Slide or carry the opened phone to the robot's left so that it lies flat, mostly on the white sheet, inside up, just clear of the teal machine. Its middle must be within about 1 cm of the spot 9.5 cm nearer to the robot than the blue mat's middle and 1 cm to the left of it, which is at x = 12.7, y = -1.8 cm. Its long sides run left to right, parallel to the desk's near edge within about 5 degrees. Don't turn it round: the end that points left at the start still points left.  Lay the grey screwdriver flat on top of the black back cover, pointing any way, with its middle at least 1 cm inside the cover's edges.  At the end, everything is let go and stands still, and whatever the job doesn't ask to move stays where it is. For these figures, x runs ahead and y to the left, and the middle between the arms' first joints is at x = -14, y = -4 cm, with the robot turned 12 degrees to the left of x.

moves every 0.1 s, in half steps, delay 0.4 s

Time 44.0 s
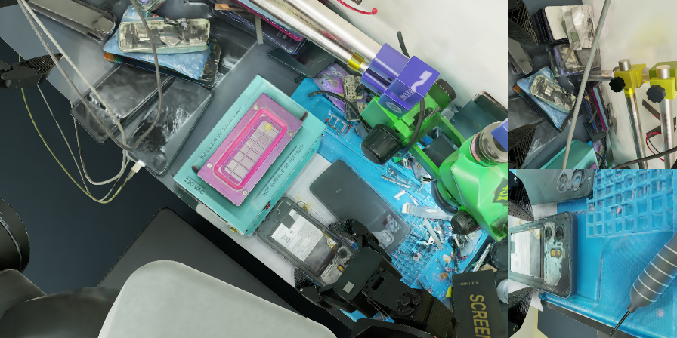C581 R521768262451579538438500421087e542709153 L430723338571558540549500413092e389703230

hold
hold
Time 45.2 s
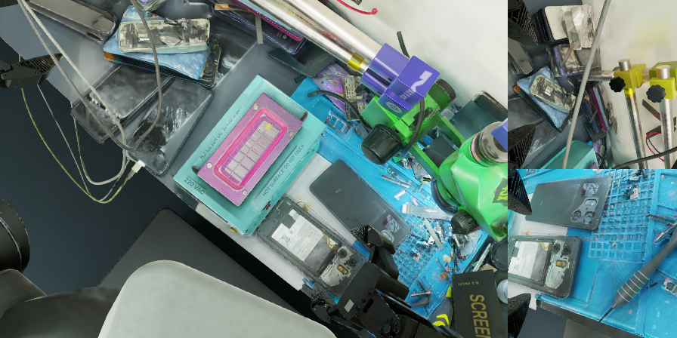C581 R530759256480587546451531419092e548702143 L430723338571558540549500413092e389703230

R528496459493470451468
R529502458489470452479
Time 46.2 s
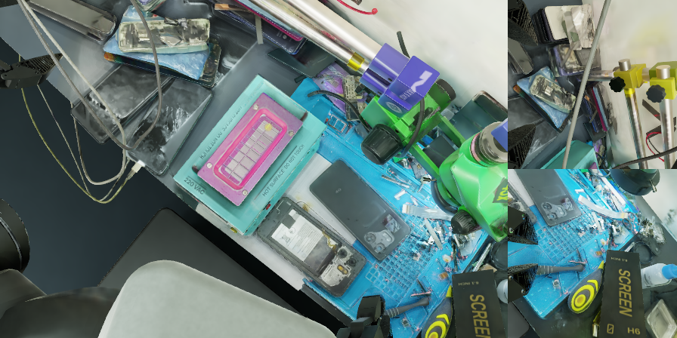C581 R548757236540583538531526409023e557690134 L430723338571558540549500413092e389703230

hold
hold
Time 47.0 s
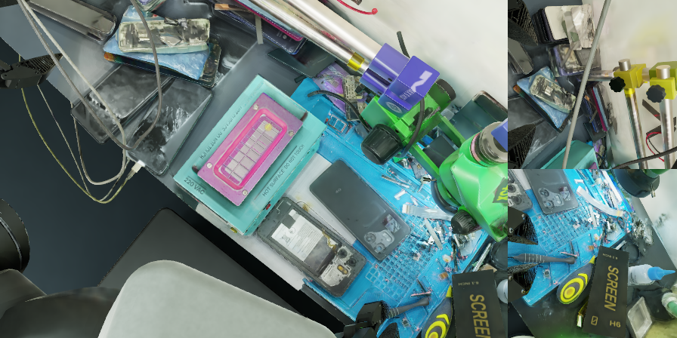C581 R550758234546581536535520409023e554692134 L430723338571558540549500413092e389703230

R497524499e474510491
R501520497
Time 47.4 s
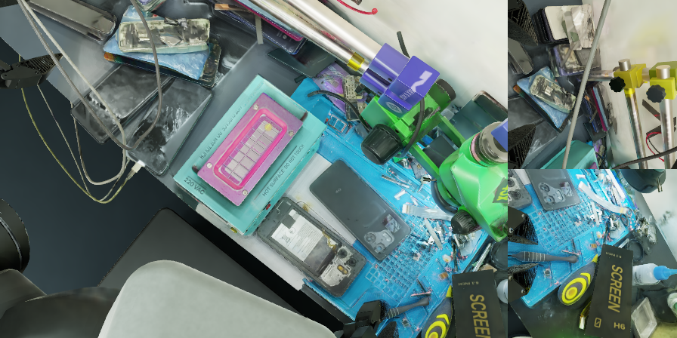C581 R550762235546581536535521409023e552693133 L430723338571558540549500413092e389703230

R500508500
R500506500
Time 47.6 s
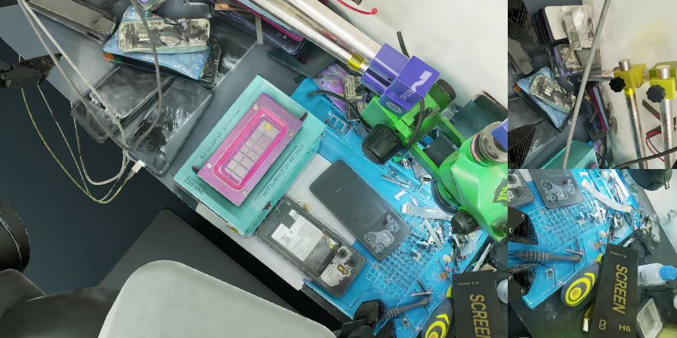C581 R550764235546581536535520409023e550693133 L430723338571558540549500413092e389703230

R499506498
R499506498498500501484e487502495
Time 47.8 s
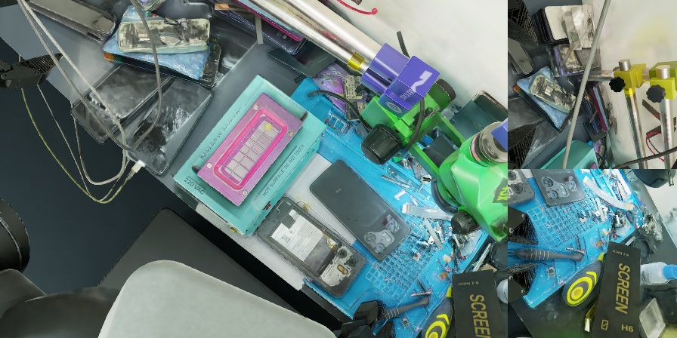C581 R550765235546581536535520409023e550694133 L430723338571558540549500413092e389703230

R498506497498500501484e487502495
R497504495498500501489
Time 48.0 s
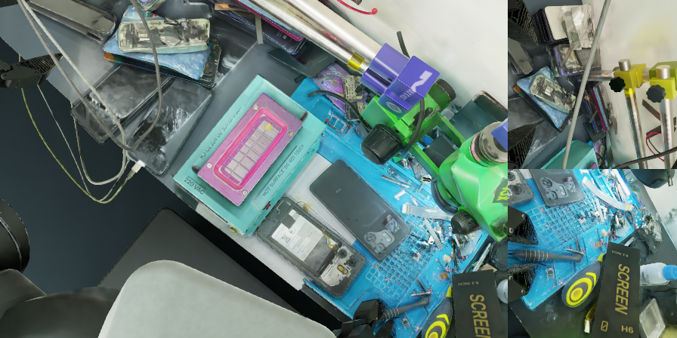C581 R550765235546581536535521409023e550694133 L430723338571558540549500413092e389703230

R498504497498500501494
R498504497498500501495
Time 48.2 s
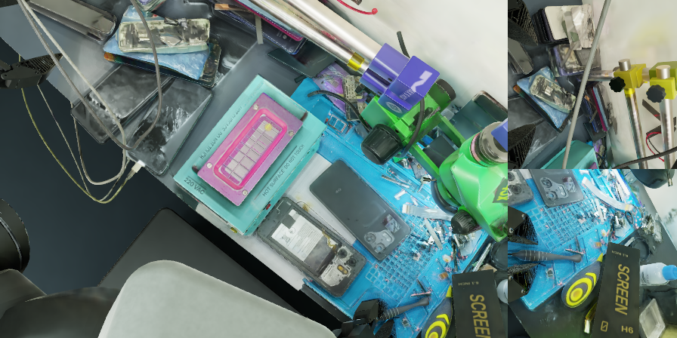C581 R551765235547581536535521409019e549694133 L430723338571558540549500413092e389703230

R498502497500500500495
R499500498
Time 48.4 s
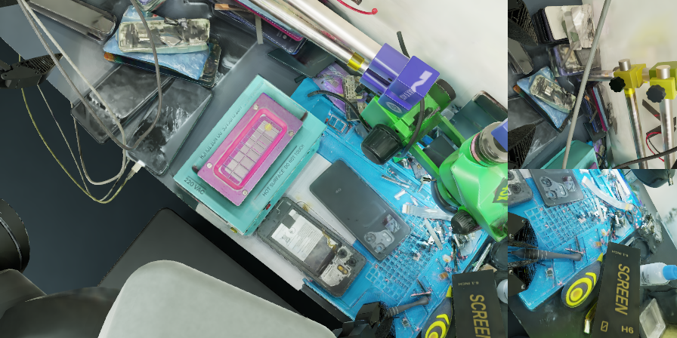C581 R550765235546581536535521409013e548694132 L430723338571558540549500413092e389703230

R499498498
R499494498
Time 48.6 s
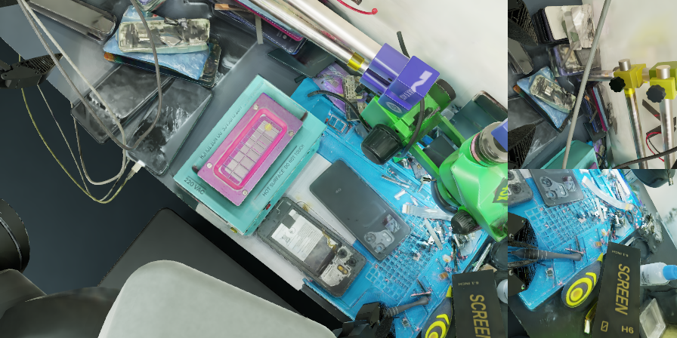C581 R550765235546581536535521409013e548694132 L430723338571558540549500413092e389703230

R499490498
R501478502
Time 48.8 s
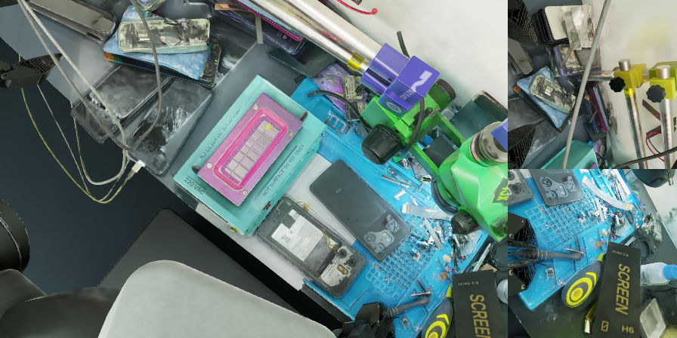C581 R550765235546581536535521409013e548694132 L430723338571558540549500413092e389703230

R502468506
R503476508e490500492
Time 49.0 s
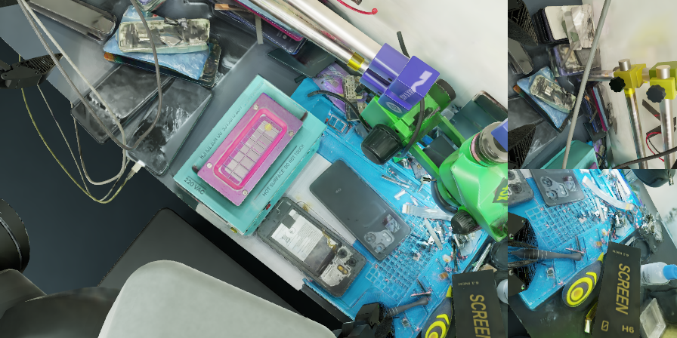C581 R550765235546581536535521409013e548694132 L430723338571558540549500413092e389703230

R505486507e488500494
R503492505
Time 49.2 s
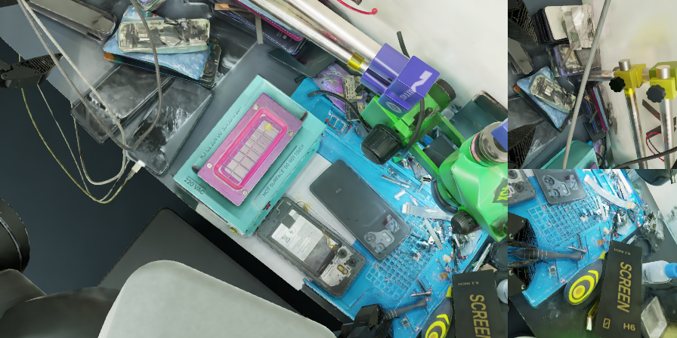C581 R550764234546582535535520408013e549694132 L430723338571558540549500413092e389703230

R505492507
R505492507
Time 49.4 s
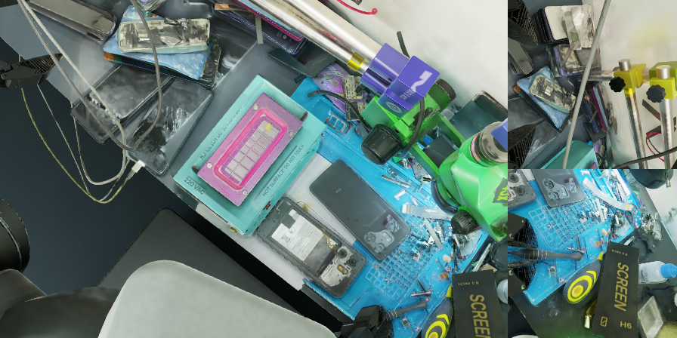C581 R550762234546582535535520409013e548693131 L430723338571558540549500413092e389703230

R505492507
R502494506
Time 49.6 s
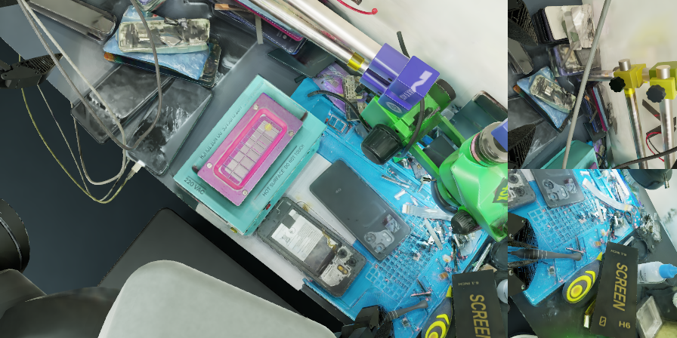C581 R550762234546582535535520408013e547693131 L430723338571558540549500413092e389703230

R501496504
hold
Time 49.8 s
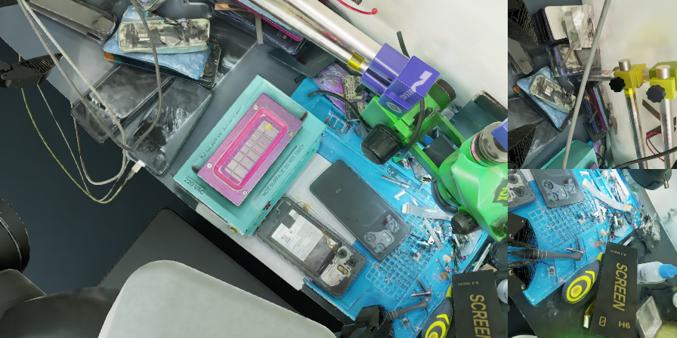C581 R550762234546581535535520408013e547693131 L430723338571558540549500413092e389703230

hold
hold
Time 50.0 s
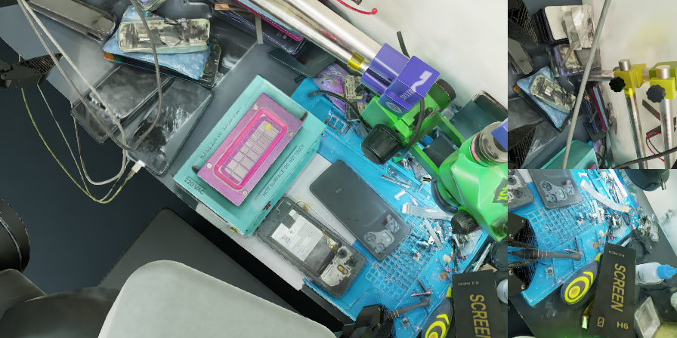C581 R550762234546581536535520409013e547693131 L430723338571558540549500413092e389703230

hold
R497496517500484500490
R492492535500470500490
R495488552499456498490
R491486565502444499490
R497484570503442498490
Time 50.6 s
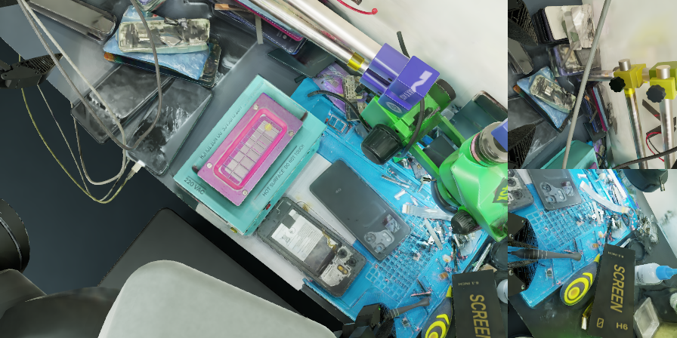C581 R549762236544581538539521410013e549693131 L430723338571558540549500413092e389703230

R498488567501444497490
R502494569502444496490
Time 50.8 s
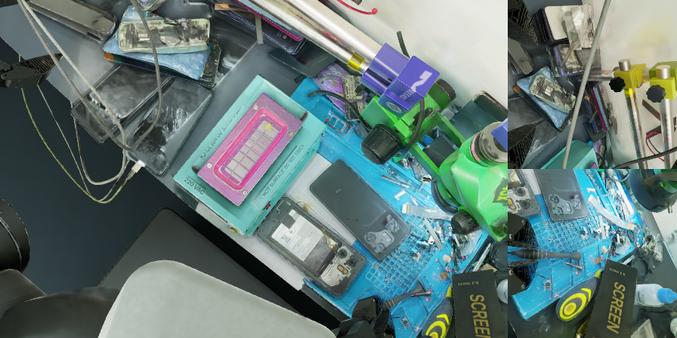C581 R547761241536582544553520418013e555690133 L430723338571558540549500413092e389703230

R503498571502444496490
R502504569502444496490e529510560
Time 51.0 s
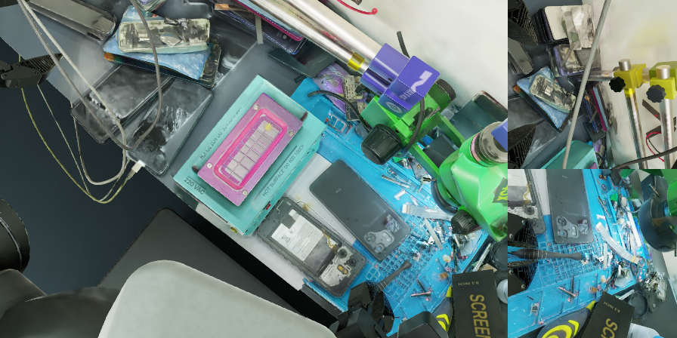C581 R544760248525582552570522432013e562688137 L430723338571558540549500413092e389703230

R499506572502444496490e525516571
R503508564501452497490
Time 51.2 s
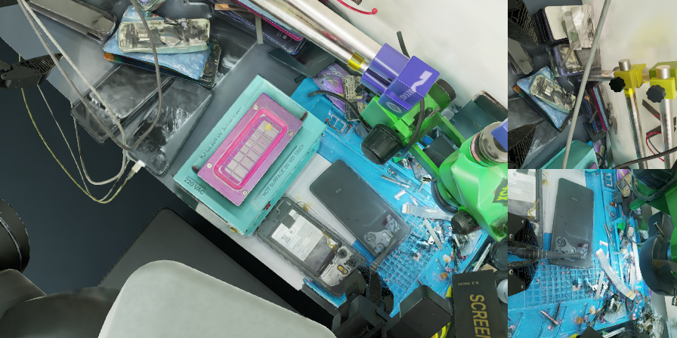C581 R542760255513582557584522450013e568686141 L430723338571558540549500413092e389703230

R503506557502460499490
R501508540502472499490
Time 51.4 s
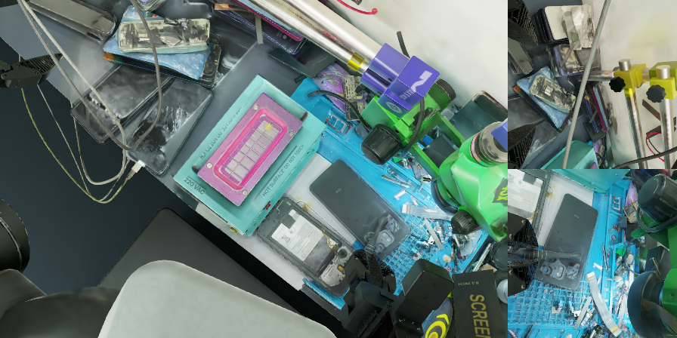C581 R541761261500581558593521470013e571687147 L430723338571558540549500413092e389703230

R502506528501480497490
R501510512499490498490
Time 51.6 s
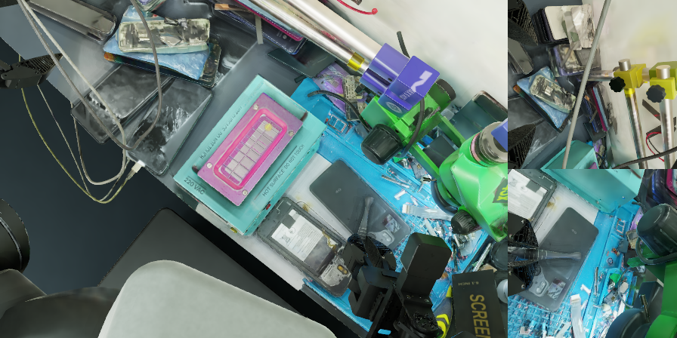C581 R540761267489581557597521488013e573688154 L430723338571558540549500413092e389703230

R503514505
R499514498
